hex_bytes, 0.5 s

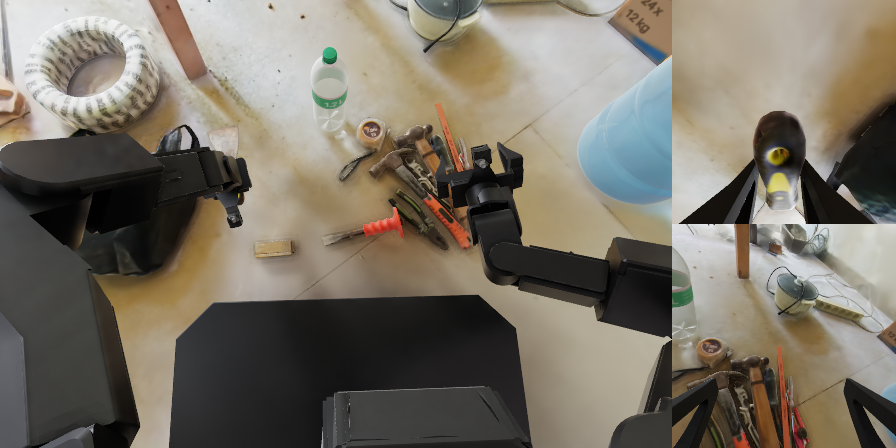R 272 658 296, -1 37 93, 94 -31 13, 99. L -210 845 299, 1 98 18, -96 6 -27, 31. Camera 951, 3 97 24, 100 -3 0

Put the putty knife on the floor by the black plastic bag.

80080080080080080002079499CA5082B7C6A75FFF
